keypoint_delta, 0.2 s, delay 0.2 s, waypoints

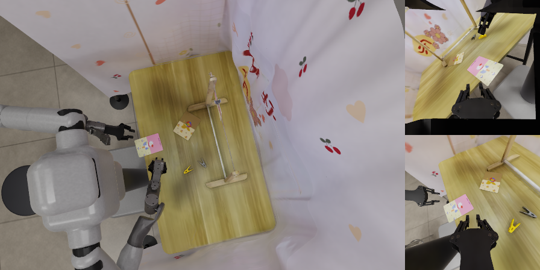R -214 1348 43, 2 65 76, 98 13 -14, 22. L -368 1398 181, 90 41 -13, -32 44 -84, 29. Camera 1446, 0 99 12, 100 0 0

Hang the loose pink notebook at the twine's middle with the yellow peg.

R523482503498505497510507491 L491506505496503487508481485
